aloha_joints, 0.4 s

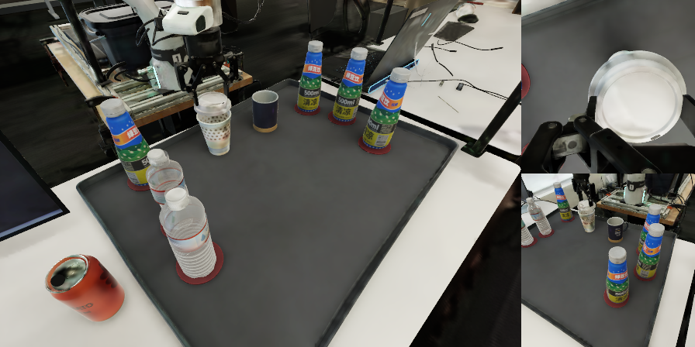R joints -13 -8 3 -152 -1 144 3, 412 -78 159, -1 -2 -100, 19 98 -2, 78. Camera 943 -350 477, -55 44 -71, 64 77 -1
[-0.235, -0.148, 0.058, -2.649, -0.018, 2.513, 0.044, 0.88]

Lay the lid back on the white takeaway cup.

[-0.234, -0.113, 0.045, -2.645, 0.008, 2.551, -0.005, 0.43]
